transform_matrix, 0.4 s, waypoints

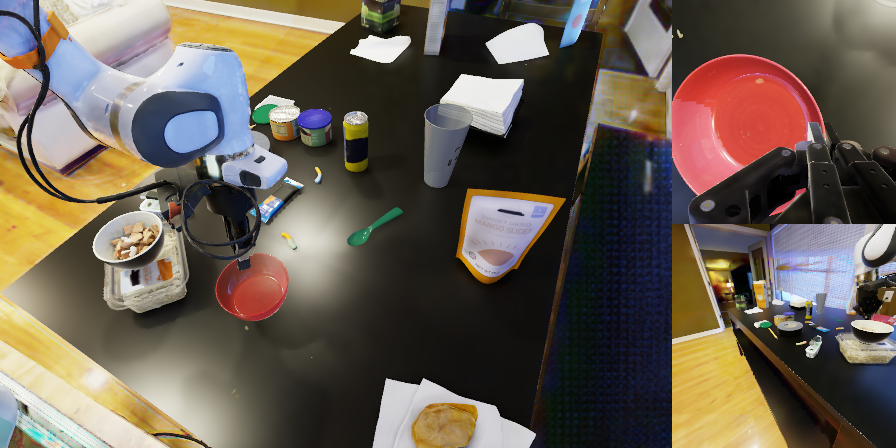R 386 -188 90, -26 -6 -96, 60 78 -21, 4. Camera 114 -525 614, 59 32 -74, 42 -90 -5
matrix: -0.760 0.596 -0.260 0.386 0.628 0.776 -0.058 -0.188 0.167 -0.207 -0.964 0.090; gripper: 0.004

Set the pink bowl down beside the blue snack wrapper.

matrix: -0.747 0.605 -0.276 0.489 0.641 0.765 -0.059 -0.055 0.175 -0.221 -0.959 0.091; gripper: 0.000
